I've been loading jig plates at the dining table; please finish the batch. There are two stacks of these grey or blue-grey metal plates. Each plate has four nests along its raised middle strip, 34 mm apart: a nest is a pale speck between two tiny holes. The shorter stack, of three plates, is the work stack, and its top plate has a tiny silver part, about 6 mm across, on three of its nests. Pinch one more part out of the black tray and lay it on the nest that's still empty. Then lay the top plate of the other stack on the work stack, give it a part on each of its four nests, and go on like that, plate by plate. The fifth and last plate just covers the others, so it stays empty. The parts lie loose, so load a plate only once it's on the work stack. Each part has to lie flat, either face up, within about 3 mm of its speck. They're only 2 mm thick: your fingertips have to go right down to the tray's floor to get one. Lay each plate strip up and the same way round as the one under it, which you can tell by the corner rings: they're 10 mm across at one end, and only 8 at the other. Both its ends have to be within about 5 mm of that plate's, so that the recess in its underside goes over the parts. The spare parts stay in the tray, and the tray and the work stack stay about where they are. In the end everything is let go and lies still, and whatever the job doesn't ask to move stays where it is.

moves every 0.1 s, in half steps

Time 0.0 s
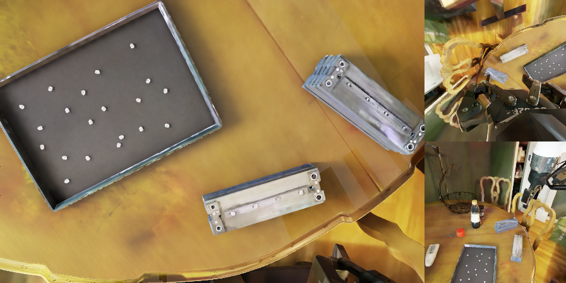C600 R555599210521597509405519524088e548489094

R476516510500506504460
R454532519500514506460
R432546528501520508460
R421560534500522511460
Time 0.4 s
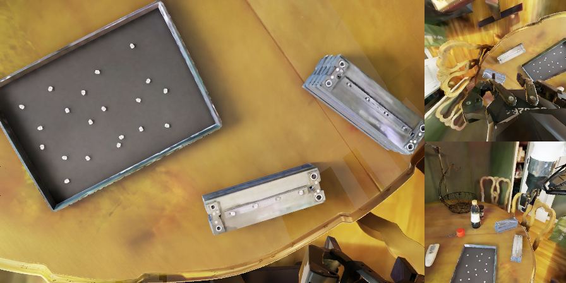C600 R550603211520598508406517529059e547489097

R418566538500522511460
R422568541499522513469
R441552535500518511479
R443552534497518510490
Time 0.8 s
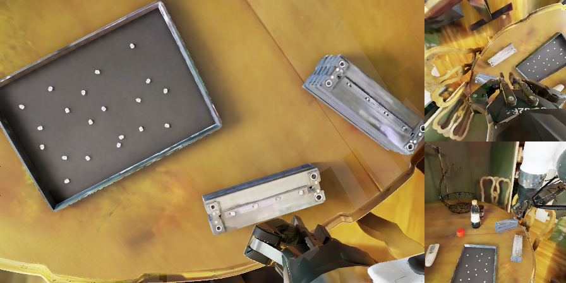C600 R540612215516599506408513537022e548489108

R440554533499520509500
R431562537499520509500
R443550530499516507500
R444556532499516507500
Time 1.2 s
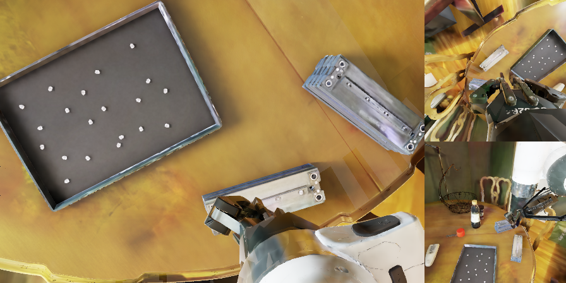C600 R532620217512599504411509545022e548491118

R445558535500518506500
R438566538500520506500
R448554532500514504500
R446558533498514505500
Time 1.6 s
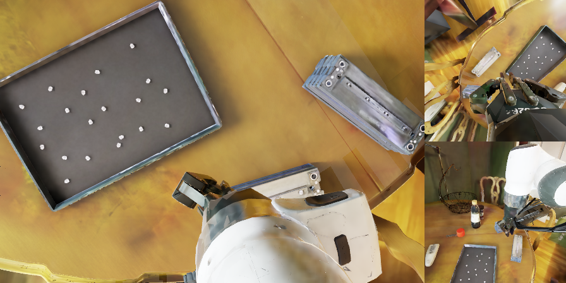C600 R524629220508600503415506552022e549494128

R445560535500516504500
R438566538500518506500
R451554533500516504500
R449560534498516505500
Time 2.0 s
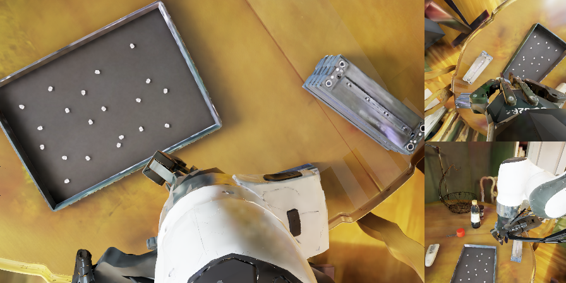C600 R516637223505600502419503558022e549498138

R450564536500516504500
R442570539500518504500
R455560532499514503500
R456562531499514503500
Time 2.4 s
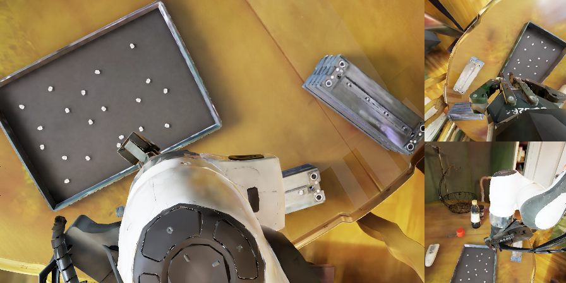C600 R509646226502600500423501564022e548503147

R462560533499514503500
R465556531501512502500
R469552530500512500500
R474546526500510500500
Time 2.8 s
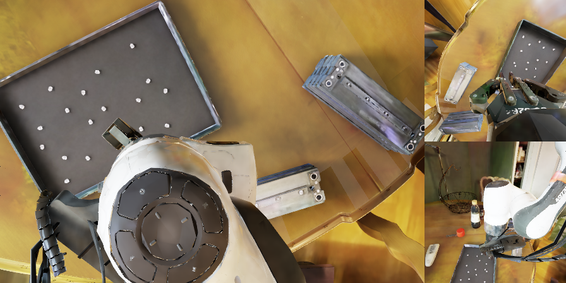C600 R504653228500600499427501568022e546509153

R481536523502508499500
R488530522
R494524522
R496522521
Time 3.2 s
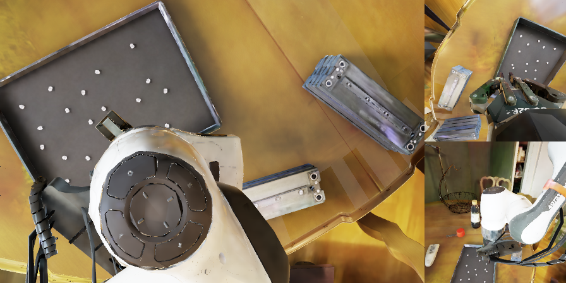C600 R502657230499600499428500570022e545512157

R496520521
R497516519
R497518519
R499518518
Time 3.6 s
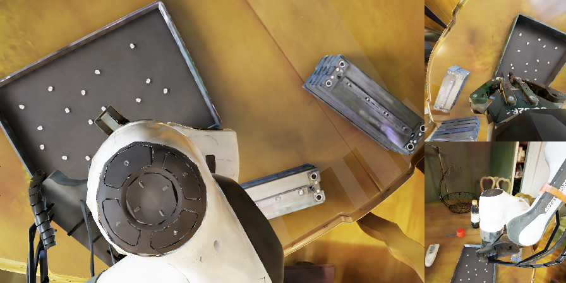C600 R501659231499600499428500570022e545514159

R498514516
R500512515
R501508513
R501504513
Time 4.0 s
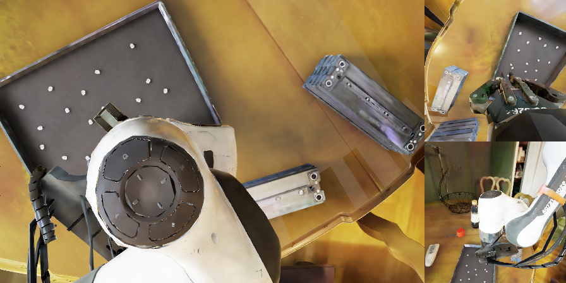C600 R501661232499600499428500570022e544515160

R502504510
R502502510
R500504506
R500502504
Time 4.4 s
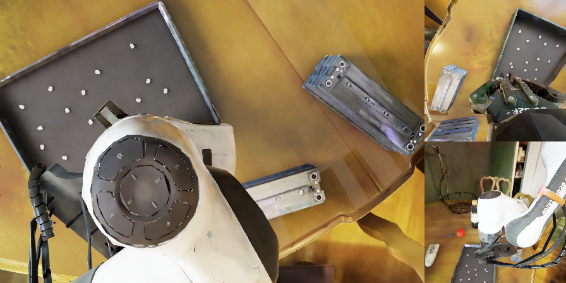C600 R501661233500600500429500570022e544515160

hold
hold
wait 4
R499510507
R496516512
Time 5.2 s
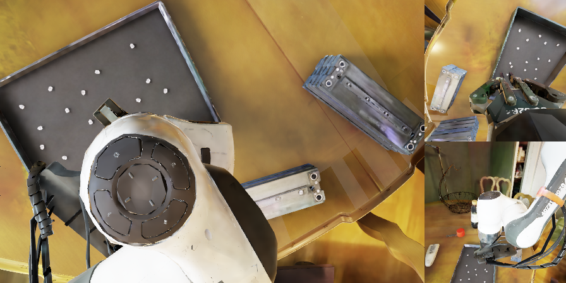C600 R501661233500600500429500570022e543516160

R494522518
R492524518
R492524516
R493520514
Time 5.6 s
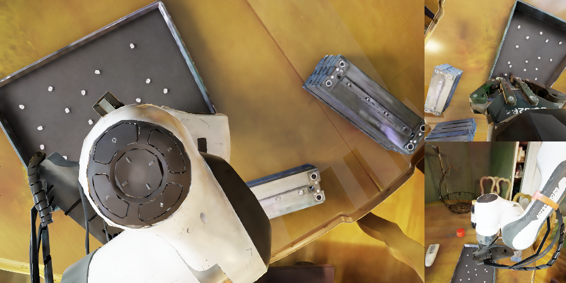C600 R500664235500600500429500570022e543518163

R494518511
R496518510
R497516508
R498514505
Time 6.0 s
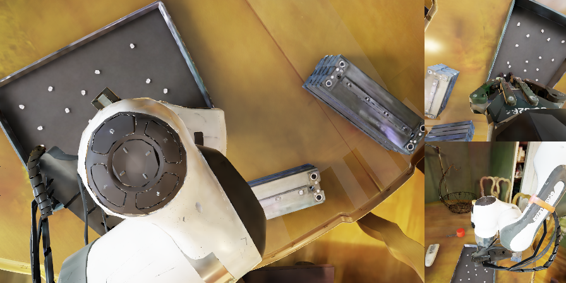C600 R500666236500600500429500570022e542520164

R499510503
R498508501
R498508501
R498508501
R498508501
R498508501
R498508501
R500508500
R500508500500500500478
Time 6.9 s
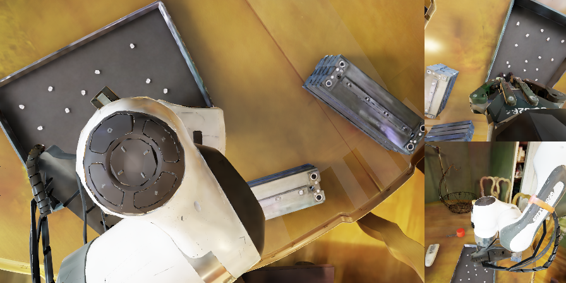C600 R500666237500600500429500570021e542520164

R500508500500500500478
R501508497498500501481
R500508496498500501492
R500508496
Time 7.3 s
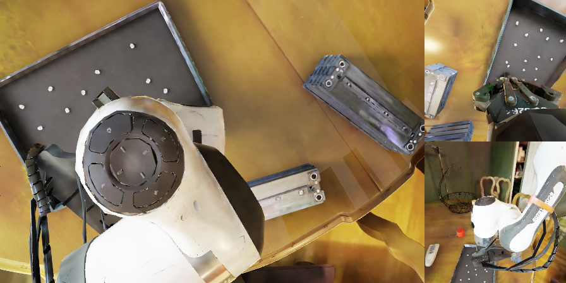C600 R500666237500600501429500570005e542520164

R500508496
R500508496
R500508496
R500508496
R500508496
R500508496
R500508496
R500508496
R500508496
R500508496
R500508496
R500508496
R500508496
R500508496
R500500496
R500494496
R500478496
R500464496
R535444475498510501496
R572422453498522501496
R609414427497532499496
R634410406497538499496
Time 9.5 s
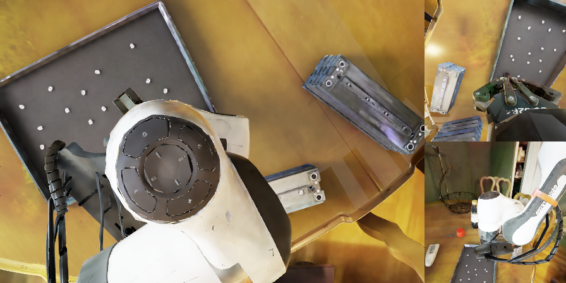C600 R508662235501600500436500577005e545516160

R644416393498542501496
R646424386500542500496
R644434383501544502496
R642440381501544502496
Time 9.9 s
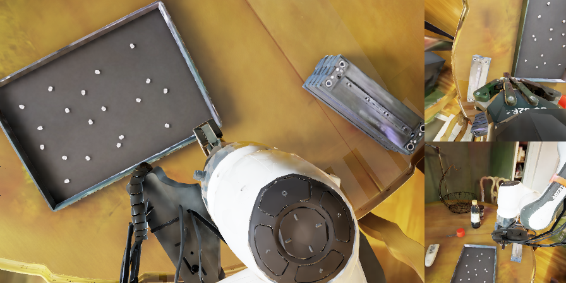C600 R528656224500600499453501588002e551506150

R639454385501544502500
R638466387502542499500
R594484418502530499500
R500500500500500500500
